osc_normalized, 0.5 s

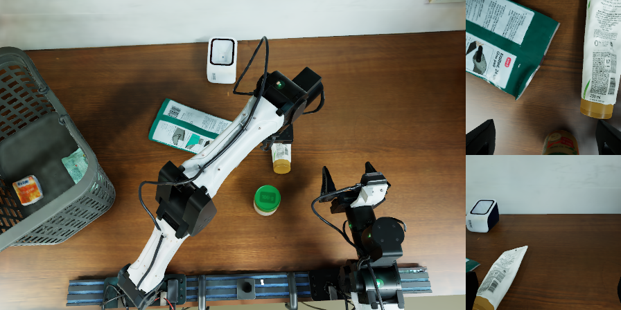R 244 -236 182, 99 9 -11, 9 -100 -2, 97. L 344 -48 166, 17 13 -98, 1 -99 -13, 73. Camera 21 16 906, 35 1 -94, -3 -100 -2

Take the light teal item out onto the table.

[0.000, 0.000, 0.000, 0.000, 0.000, 0.000, -1.00, -0.073, 0.707, 0.481, -0.044, -0.113, 0.088, -0.51]
